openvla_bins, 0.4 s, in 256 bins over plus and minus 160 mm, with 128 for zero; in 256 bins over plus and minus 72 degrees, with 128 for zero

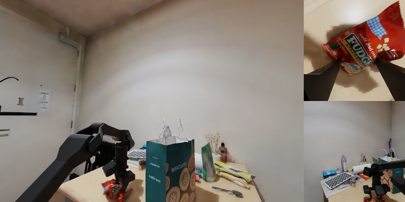R -152 411 594, -2 100 -4, -60 2 80, 70. Camera 387, 3 -99 10

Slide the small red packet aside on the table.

128 111 129 139 83 127 206
